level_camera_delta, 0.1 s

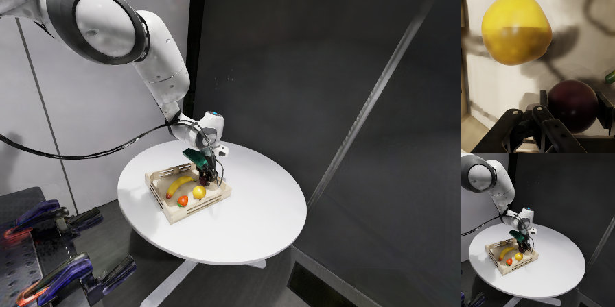R -34 499 656, 0 100 1, -71 0 71, 52. Camera 532, 9 44 89, 98 -20 0

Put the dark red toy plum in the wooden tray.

R500499499500500500466
